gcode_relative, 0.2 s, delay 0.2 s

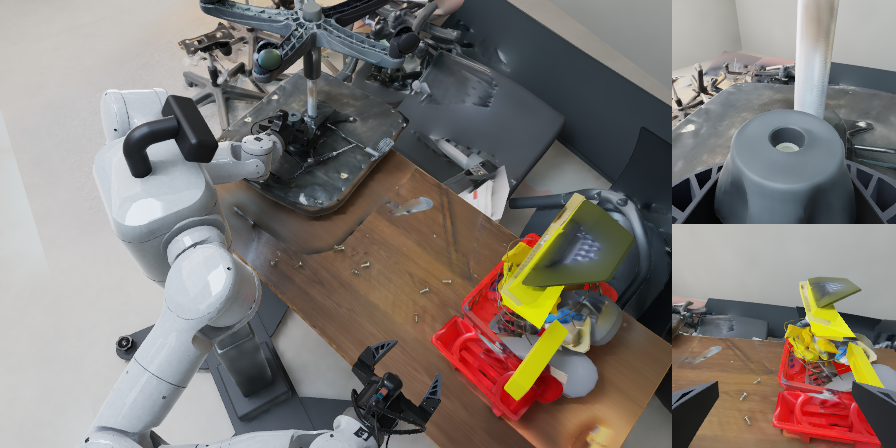R 258 -420 331, 89 36 -29, 38 -92 2, 90. L 404 383 146, 71 60 -38, 64 -77 -1, 61. Camera 6 -584 1216, 26 47 -84, 88 -48 0

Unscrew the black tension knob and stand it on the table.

T1 G91 G1 X0.0 Y0.0 Z0.0 A0.0 B0.0 C0.0 S89.4
T2 G91 G1 X0.1 Y-0.3 Z13.3 A0.0 B0.0 C0.0 S50.6
